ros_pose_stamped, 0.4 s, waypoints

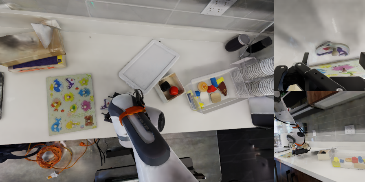R 492 249 16, 23 60 -76, -93 36 0, 87. Camera 454 200 700, 16 -17 -97, -4 -99 17
pose: {position: {x: 0.4921, y: 0.2490, z: 0.0162}, orientation: {x: -0.529, y: 0.776, z: 0.194, w: 0.283}}
gripper: {position: 0.0865}

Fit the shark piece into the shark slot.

pose: {position: {x: 0.4880, y: 0.2400, z: 0.0480}, orientation: {x: -0.485, y: 0.824, z: 0.151, w: 0.252}}
gripper: {position: 0.0736}
